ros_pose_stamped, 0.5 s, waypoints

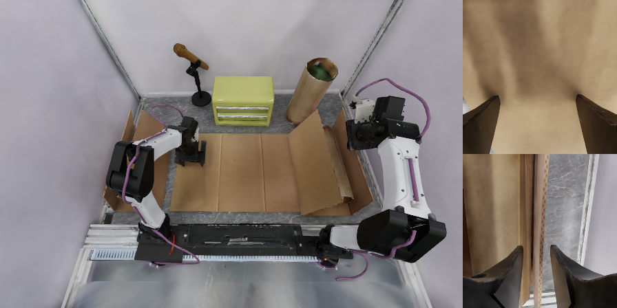R 327 -381 215, 56 -8 -82, 11 -98 17, 30. L 310 241 17, 19 0 -98, 4 -100 1, 80. Camera -98 6 853, 49 7 -87, 8 -100 -3
right_pose: {position: {x: 0.3273, y: -0.3814, z: 0.2147}, orientation: {x: 0.952, y: 0.078, z: 0.290, w: 0.068}}
right_gripper: {position: 0.0304}
left_pose: {position: {x: 0.3104, y: 0.2405, z: 0.0174}, orientation: {x: 0.995, y: 0.018, z: 0.094, w: 0.002}}
left_gripper: {position: 0.0796}

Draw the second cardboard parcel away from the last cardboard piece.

right_pose: {position: {x: 0.3230, y: -0.3499, z: 0.1819}, orientation: {x: 0.958, y: 0.063, z: 0.262, w: 0.098}}
right_gripper: {position: 0.0294}
left_pose: {position: {x: 0.3074, y: 0.2414, z: 0.0116}, orientation: {x: 0.996, y: 0.021, z: 0.085, w: -0.001}}
left_gripper: {position: 0.0800}
